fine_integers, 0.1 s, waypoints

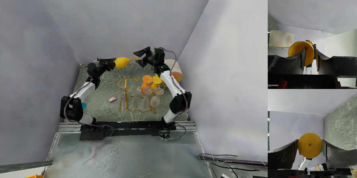R 441 -56 394, 73 67 -15, 3 -25 -97, 75. L 418 112 375, 79 -59 13, 5 27 96, 30. Camera -193 1 961, 52 -4 -85, -2 -100 4
44110,-5627,39406,-16933,5535,-7560,7472,41835,11216,37475,12215,8145,5575,3025

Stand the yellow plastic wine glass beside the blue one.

44131,-5621,39510,-16942,5499,-7613,6000,41939,10687,38854,12135,7848,5504,0
